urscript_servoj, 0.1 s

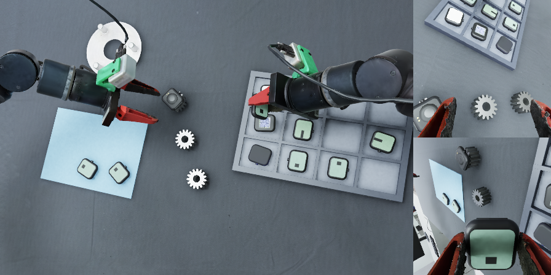R joints 25 132 -85 31 -46 33, 461 -166 143, 1 76 -65, -11 -64 -76, 37. L joints -26 151 -98 -36 50 42, 471 40 149, -16 -78 -60, -92 -10 38, 58. Camera 298 -215 852, 15 21 -97, 0 -98 -21
servoj([0.4287, 2.2975, -1.4832, 0.5384, -0.7954, 0.5742]) # right
rq_move(154) # right
servoj([-0.4511, 2.6367, -1.7097, -0.6342, 0.8681, 0.7246]) # left
rq_move(96) # left

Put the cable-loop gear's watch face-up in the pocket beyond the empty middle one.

servoj([0.5053, 2.2910, -1.4907, 0.2553, -1.0095, 0.8056]) # right
rq_move(188) # right
servoj([-0.5278, 2.7254, -1.7043, -0.3052, 0.9976, 0.3097]) # left
rq_move(94) # left
